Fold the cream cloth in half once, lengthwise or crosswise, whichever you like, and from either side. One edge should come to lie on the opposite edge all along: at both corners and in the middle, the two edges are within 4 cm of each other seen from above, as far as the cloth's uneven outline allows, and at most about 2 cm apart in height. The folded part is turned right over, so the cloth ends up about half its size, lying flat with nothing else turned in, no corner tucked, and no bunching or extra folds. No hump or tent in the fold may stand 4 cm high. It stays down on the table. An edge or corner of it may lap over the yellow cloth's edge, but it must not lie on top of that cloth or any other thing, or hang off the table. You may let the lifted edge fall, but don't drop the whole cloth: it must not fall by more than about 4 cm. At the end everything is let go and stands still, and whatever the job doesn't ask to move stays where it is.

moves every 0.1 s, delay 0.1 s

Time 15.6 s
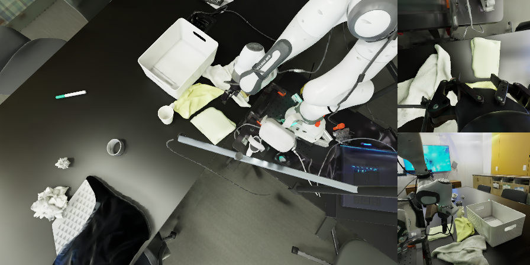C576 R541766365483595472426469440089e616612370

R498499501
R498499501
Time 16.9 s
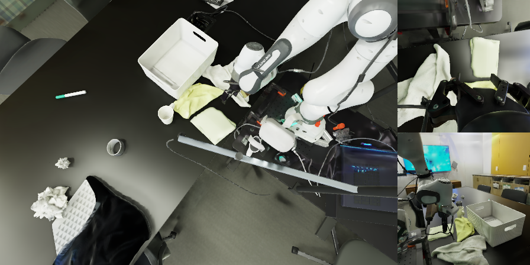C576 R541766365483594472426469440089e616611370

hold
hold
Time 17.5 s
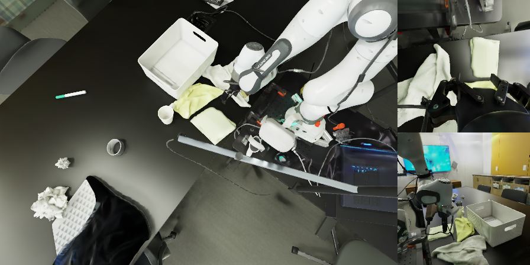C576 R541766365483594472426469440089e616611370

hold
hold
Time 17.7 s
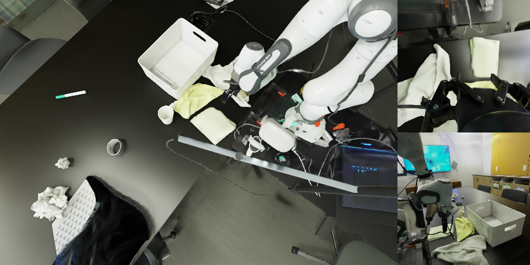C576 R541766365483594472426469440089e616611370

done
